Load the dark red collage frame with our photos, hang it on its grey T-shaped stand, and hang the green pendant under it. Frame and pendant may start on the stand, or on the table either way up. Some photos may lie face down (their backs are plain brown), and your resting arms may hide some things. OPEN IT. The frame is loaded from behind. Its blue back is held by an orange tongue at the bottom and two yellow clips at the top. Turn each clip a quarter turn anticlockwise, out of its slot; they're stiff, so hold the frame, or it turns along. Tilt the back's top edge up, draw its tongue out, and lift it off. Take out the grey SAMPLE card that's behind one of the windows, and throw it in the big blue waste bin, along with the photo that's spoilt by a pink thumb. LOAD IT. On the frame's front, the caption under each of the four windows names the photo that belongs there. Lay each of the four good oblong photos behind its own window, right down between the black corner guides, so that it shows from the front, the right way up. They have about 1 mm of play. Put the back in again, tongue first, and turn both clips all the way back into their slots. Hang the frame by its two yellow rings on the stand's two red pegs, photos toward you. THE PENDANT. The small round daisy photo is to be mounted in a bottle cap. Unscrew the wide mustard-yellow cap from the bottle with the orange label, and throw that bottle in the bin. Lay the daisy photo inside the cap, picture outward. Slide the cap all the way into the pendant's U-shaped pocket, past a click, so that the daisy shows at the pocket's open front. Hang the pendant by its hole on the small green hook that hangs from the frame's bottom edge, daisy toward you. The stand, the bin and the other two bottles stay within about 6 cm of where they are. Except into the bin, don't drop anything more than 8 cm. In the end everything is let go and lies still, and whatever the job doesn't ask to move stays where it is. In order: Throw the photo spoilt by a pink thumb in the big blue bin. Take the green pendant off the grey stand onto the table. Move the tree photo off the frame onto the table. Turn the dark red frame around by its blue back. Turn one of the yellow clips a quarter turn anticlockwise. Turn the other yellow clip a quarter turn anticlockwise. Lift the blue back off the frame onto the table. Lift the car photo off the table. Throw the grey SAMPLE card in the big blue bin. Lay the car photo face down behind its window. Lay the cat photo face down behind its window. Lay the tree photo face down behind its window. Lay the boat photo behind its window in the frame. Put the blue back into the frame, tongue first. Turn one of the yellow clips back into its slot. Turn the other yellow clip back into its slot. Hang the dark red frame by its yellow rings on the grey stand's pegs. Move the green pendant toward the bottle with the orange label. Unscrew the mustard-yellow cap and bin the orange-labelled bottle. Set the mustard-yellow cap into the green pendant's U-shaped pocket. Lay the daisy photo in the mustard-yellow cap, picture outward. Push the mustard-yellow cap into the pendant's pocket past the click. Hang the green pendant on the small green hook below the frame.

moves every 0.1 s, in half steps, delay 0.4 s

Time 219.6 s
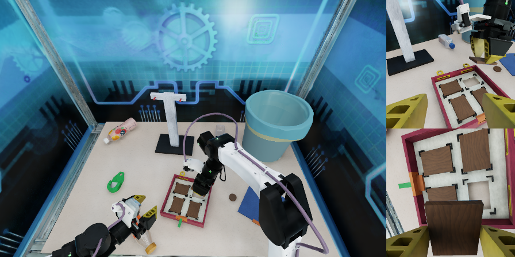C547 R506676332473595488534522591045 L465655312558518579581501441052

R507546537524494479490
R507536532521498484490
R505538520515498487490
R505542512511498488490
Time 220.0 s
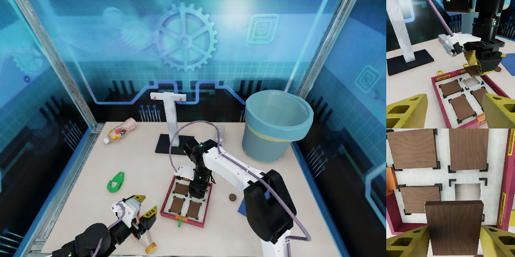C547 R505684335490599495528508596045 L465655312558518579581501441052

R505544509509498489490
R505544509509498489490
R504542510509498489490
R504542510510498491490
